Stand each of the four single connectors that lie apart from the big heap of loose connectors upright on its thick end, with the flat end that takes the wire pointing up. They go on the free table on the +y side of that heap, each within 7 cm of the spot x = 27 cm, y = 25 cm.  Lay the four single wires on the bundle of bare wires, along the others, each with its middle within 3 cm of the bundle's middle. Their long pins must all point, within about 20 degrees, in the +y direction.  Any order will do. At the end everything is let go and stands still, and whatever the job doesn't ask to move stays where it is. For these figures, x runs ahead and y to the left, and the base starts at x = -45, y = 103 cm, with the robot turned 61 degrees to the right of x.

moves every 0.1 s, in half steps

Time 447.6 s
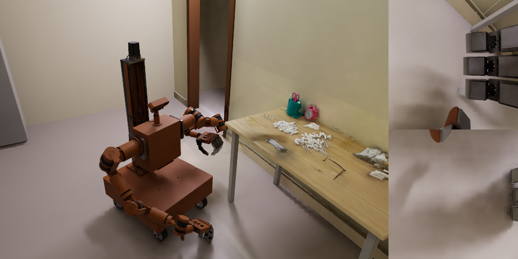C528 R490914617452580465413452510114e411828603 L533850788505600496599496510026e549794844 E500534

B482498500
B481498500
B481498500
B481498500
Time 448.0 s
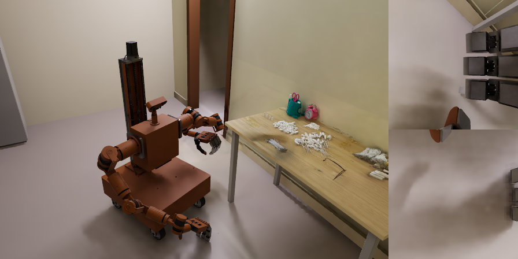C528 R487914620452580465413452510114e407828605 L529850790505600496599496510026e545794847 E500534

B481498500
B481498500
B481498500
B481498500
